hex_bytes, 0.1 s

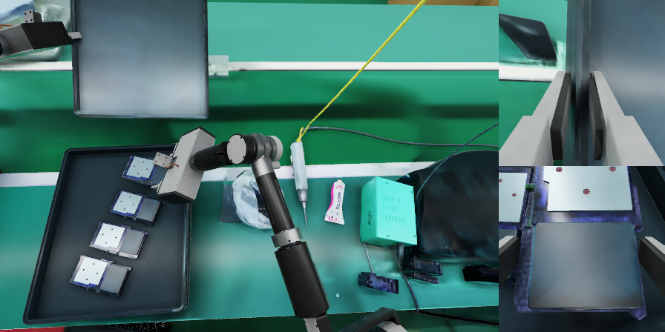R -192 587 244, -65 74 15, 23 0 97, 64. L -414 454 549, 29 52 80, 93 -34 -12, 9. Camera 741, 3 91 42, 100 -4 0

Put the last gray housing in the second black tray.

8087FA800800800800B64800800800800800800FFF
